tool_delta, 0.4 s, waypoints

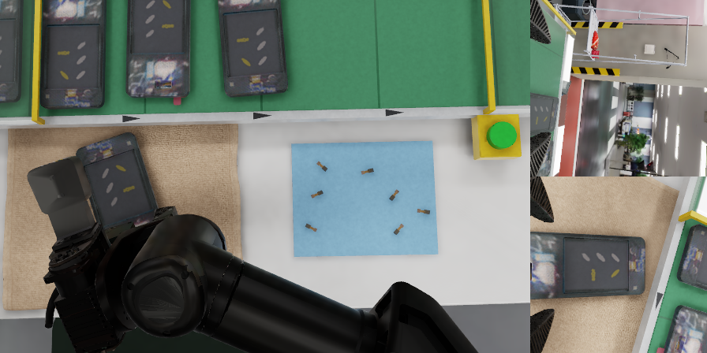R -208 796 30, -11 94 33, 95 0 32, 94. L -566 675 144, -11 4 99, 99 -8 11, 95. Camera 840, -2 99 12, 100 3 0

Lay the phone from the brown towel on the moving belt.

R501501528500500500501
